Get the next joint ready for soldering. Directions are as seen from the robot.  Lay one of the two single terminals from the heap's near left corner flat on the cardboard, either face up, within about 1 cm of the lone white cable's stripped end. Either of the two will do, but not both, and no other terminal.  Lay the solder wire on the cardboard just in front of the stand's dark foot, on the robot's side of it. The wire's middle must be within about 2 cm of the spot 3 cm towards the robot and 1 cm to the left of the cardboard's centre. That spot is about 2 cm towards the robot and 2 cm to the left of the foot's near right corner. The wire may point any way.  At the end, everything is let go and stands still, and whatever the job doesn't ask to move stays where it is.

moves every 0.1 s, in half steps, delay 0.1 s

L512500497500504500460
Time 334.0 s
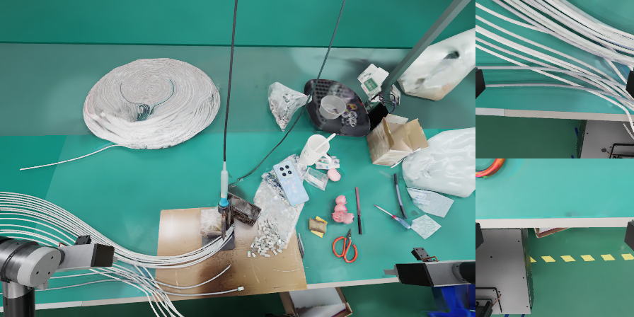C563 R628664253499600500600501507082e644652192 L418666256499600499599501511082e417647188

L520500495502506498460
L543500493502514498470
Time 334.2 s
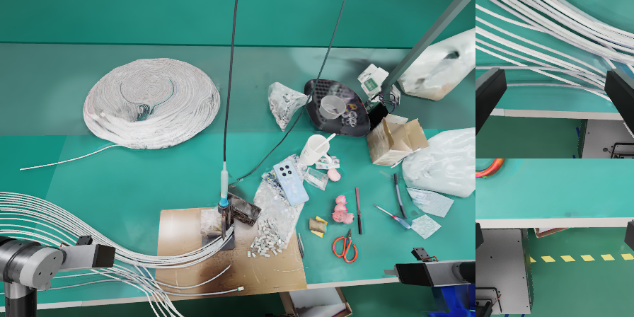C563 R628664253499600500600501507082e644652192 L420666256500600500600500508046e418647188

L561500488500520500481
L583500486500528500493
